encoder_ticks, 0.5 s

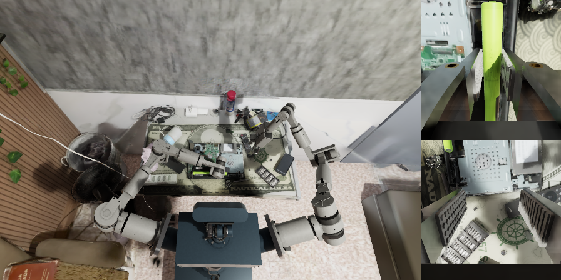R joints -41 68 81 -96 68 115 -34, 468 -192 189, 1 30 -95, 100 -9 -2, 54. L joints 0 101 -7 -80 -73 82 -17, 372 -19 48, 20 1 -98, -98 -1 -20, 18. Camera -162 29 1341, 51 0 -86, 2 -100 1
1577,2824,2972,961,2821,3351,1667,54,2043,3199,1970,1135,1215,2983,1850,18

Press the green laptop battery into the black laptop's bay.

1577,2824,2972,961,2821,3351,1667,55,2049,3200,1974,1140,1218,2976,1858,0
